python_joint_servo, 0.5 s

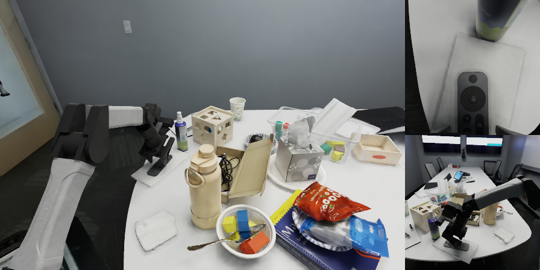R joints 33 144 120 -43 4 9, 456 286 34, 36 16 -92, 39 -92 -1, 64. Camera 123 -333 569, 59 62 -52, 70 -71 -4
arm.servo_j([0.568, 2.513, 2.090, -0.743, 0.064, 0.159])
arm.gripper.move(0.064)

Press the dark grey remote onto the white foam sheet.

arm.servo_j([0.566, 2.534, 2.106, -0.754, 0.059, 0.159])
